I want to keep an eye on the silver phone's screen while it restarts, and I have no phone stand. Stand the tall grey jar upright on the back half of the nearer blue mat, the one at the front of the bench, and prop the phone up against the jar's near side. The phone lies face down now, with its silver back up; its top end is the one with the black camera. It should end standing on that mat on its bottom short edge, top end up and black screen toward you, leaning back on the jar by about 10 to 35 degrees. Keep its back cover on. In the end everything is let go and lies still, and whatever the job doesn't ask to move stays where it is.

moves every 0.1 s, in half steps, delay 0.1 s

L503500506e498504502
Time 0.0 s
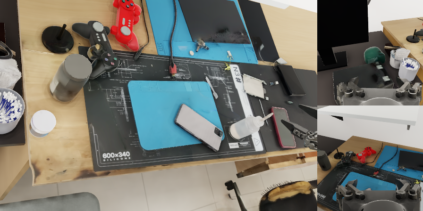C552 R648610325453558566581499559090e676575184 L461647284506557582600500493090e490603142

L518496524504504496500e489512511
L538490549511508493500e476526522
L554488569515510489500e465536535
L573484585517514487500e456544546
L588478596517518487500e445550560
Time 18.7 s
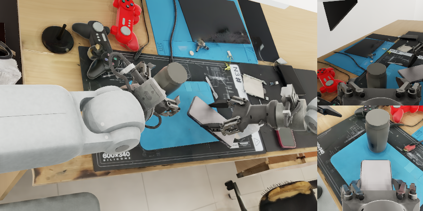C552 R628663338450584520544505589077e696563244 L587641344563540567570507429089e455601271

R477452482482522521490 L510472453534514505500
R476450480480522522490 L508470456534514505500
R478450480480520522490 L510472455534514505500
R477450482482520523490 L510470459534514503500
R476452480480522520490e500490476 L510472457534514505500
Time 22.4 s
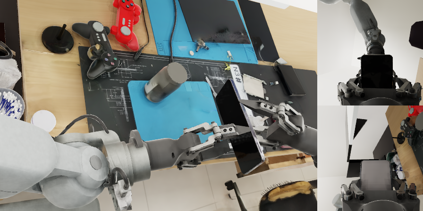C552 R595602312411532532531595493077e687522218 L600600297593472522531595492089e449582277

L514492503
L512496505
L510496505
L509496507
L510496505
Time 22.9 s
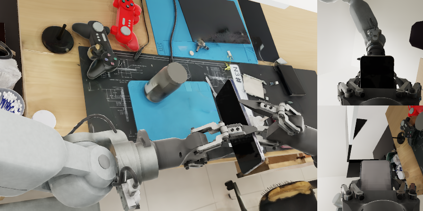C552 R595602312411532532531595493077e687522218 L603599298593472522531595492089e451583279

L506496504498500500460
L502498502498500500460
L500496502500500500460
L500498502500500500460
L500498502500500500460
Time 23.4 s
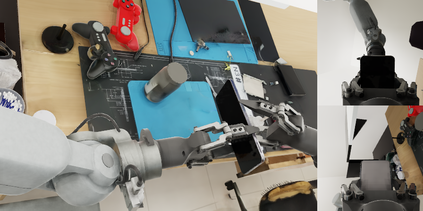C552 R595602312411532532531595493077e687522218 L604599298593472522531595491077e452583279

L500498502500500500460
hold
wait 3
R500498498500500498514
R500498498500500498514
R500500498500500500512
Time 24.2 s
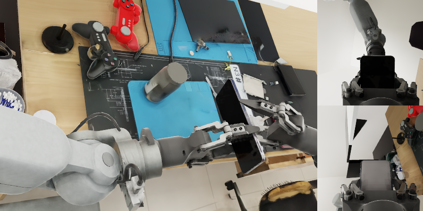C552 R595602312411532532531595493082e687522218 L604599298593472522530595491077e452583279

R504502502
R504502502
R504502502
R502502502
R512498497
R523492494
R531490493e480460502
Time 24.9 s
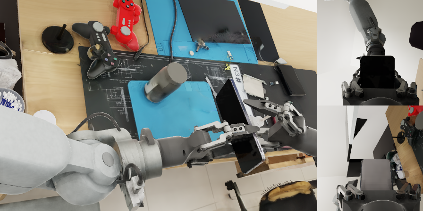C552 R596602311411532531531595493089e685520218 L604598298593472522530595491077e452583279

R554468484e453414506
R579454473
R595448472499502494500
R595446472497502494500e411386537
R559472485497502494500e441430531
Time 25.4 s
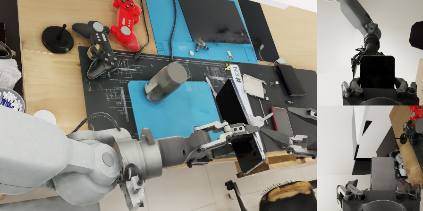C552 R611589305410529531529596495089e674503219 L604598298593472522531595491077e452583279

R526502496497502494500
R502502498
hold
hold
L502498504498498498490e502504500
L503496516491496493490e506514499
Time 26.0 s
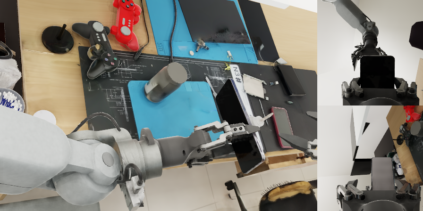C552 R617587304411532532531595493089e668495222 L604598299593472522531595491077e452584279

L505496533481490488490e512528499
L506496549473486484490e518540498
L507500565466482479490e525552494
L501508578458478476490e529562490
L497520586452474474490e533568485
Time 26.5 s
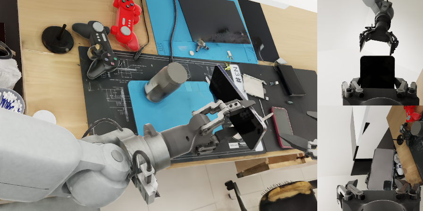C552 R617587304411532532531595493089e668495223 L604598312585467541545585475077e456592278

L490534591446472471490e538572481
L486552589442470471490e540574475
L481570585440468473490e543576470
L478588574440468473490e545574466
L475600560440468475490e545570462
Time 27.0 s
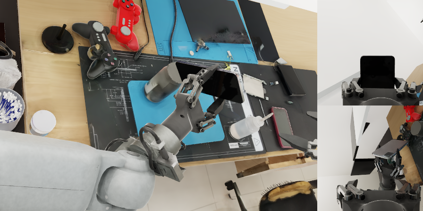C552 R617587304411532532531595493089e668495223 L600611335561480577573552455077e465610273

L478612542440470477490e544566458
L482612525442474477490e542560457
L485612511446476479490e538552459
L488600499453480484490e535542463
L495584490461484487490e531534468
